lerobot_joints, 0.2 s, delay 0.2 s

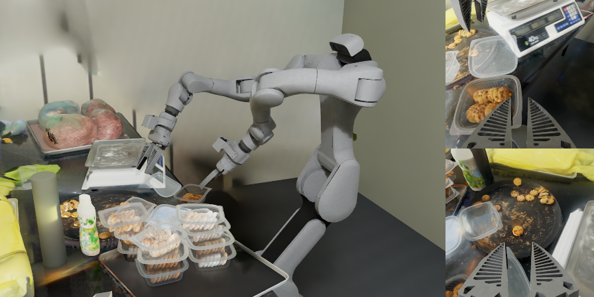R joints -46 -56 -27 -93 43 -68 24, 413 -313 138, 52 27 -81, 45 -89 0, 49. L joints -11 -20 133 -98 -136 -16 54, 175 -268 57, 58 -35 -74, -64 -76 -14, 29. Base. Camera 582 1454 859, -25 -90 -34, -96 27 0
{"right_j1.pos": -46.4, "right_j2.pos": -55.6, "right_j3.pos": -27.2, "right_j4.pos": -92.8, "right_j5.pos": 43.3, "right_j6.pos": -68.5, "right_j7.pos": 24.0, "right_grip.pos": 40, "left_j1.pos": -11.2, "left_j2.pos": -20.4, "left_j3.pos": 132.8, "left_j4.pos": -97.7, "left_j5.pos": -136.4, "left_j6.pos": -16.1, "left_j7.pos": 54.2, "left_grip.pos": 24, "forward.pos": 0.0, "left.pos": 0.0, "turn_left.pos": 0.0}

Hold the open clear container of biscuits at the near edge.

{"right_j1.pos": -46.4, "right_j2.pos": -55.6, "right_j3.pos": -27.2, "right_j4.pos": -92.8, "right_j5.pos": 43.3, "right_j6.pos": -68.5, "right_j7.pos": 24.0, "right_grip.pos": 41, "left_j1.pos": -9.0, "left_j2.pos": -19.7, "left_j3.pos": 132.3, "left_j4.pos": -95.5, "left_j5.pos": -135.0, "left_j6.pos": -14.3, "left_j7.pos": 54.3, "left_grip.pos": 25, "forward.pos": -0.2, "left.pos": 0.0, "turn_left.pos": 0.0}
